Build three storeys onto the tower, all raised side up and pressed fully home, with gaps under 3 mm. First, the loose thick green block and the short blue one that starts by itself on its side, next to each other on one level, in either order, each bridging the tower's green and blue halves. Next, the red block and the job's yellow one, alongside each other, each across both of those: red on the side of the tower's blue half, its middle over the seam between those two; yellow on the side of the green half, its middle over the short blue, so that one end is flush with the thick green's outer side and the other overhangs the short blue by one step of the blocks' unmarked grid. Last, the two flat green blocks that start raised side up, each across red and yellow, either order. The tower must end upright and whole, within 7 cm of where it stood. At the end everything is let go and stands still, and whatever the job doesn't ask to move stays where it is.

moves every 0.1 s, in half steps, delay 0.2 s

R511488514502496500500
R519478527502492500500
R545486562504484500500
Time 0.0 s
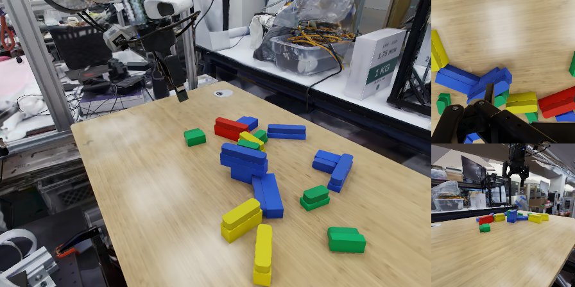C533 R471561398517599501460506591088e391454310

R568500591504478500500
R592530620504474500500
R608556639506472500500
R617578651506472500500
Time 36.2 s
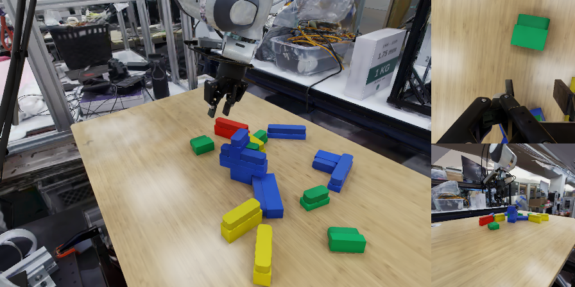C533 R493585419468595502575525561050e436477339

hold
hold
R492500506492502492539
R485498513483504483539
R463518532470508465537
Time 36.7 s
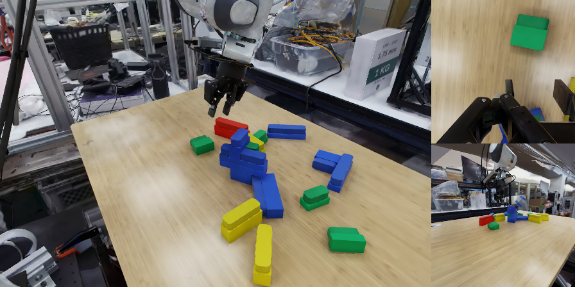C533 R493585418468595501575525561052e435477339

R444536549462510452527
R429568563455512438518
R423596566453514432509
R435618557459512436500
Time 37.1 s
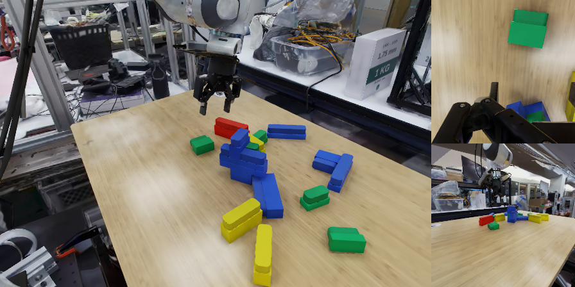C533 R487588424487598484582520553088e430479345

R452630548465512442500
R481616533478508459500
R503598524487506471500
R519560517493504484500
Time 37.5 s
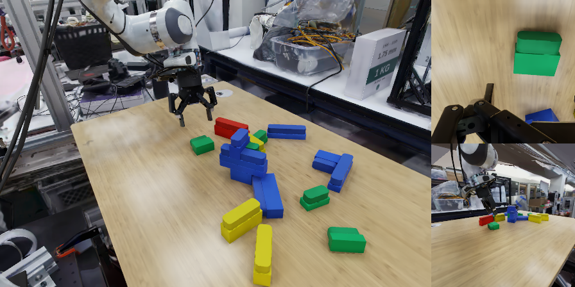C533 R474604431514592464589505546088e423485358

R525528513498502490500
R521506511
R512498509
R506498508
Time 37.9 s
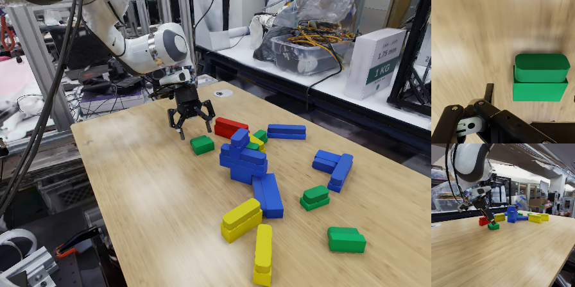C533 R476612432518590461590501543088e422491363

R502500504
hold
R500504502
R500504502
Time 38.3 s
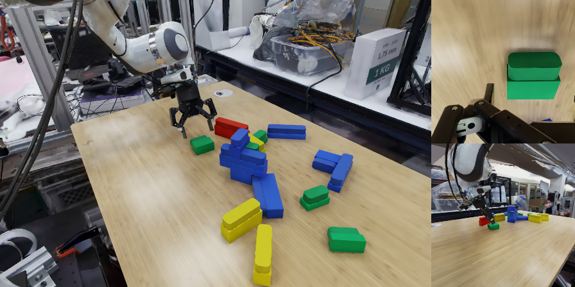C533 R477611433520590461590499544088e422491364

R500504502
hold
hold
hold
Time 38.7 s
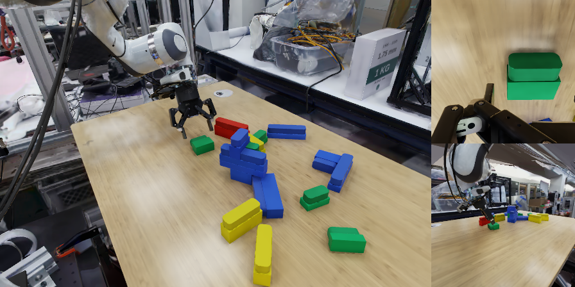C533 R477612433521590461590499544088e421492364

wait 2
R502508500
R506516498
R510526496
R510532494
R508534490
R506532490
